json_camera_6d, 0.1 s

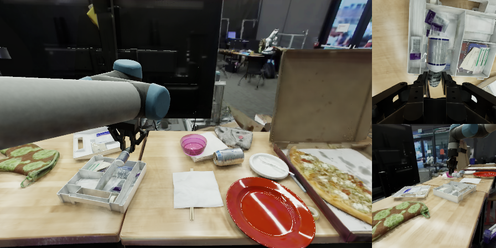R -211 83 654, -17 84 52, -98 -18 -4, 23. Camera 518, 3 -88 -47
{"arm": {"position": [-0.211, 0.083, 0.654], "rotation": [-0.062, 0.518, -0.853, -0.983, -0.179, -0.038], "gripper": 0.023}}

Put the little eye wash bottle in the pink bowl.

{"arm": {"position": [-0.125, 0.040, 0.711], "rotation": [0.142, 0.659, -0.739, -0.962, -0.084, -0.260], "gripper": 0.000}}
